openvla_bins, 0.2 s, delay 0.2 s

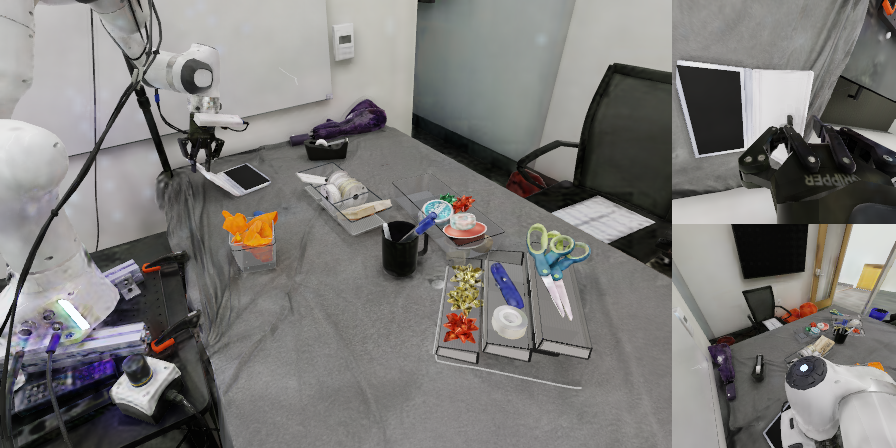R -416 -172 1205, -16 92 36, -73 13 -67, 36. Camera 618, -7 -82 -57

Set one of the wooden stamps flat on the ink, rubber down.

145 106 132 139 134 117 110
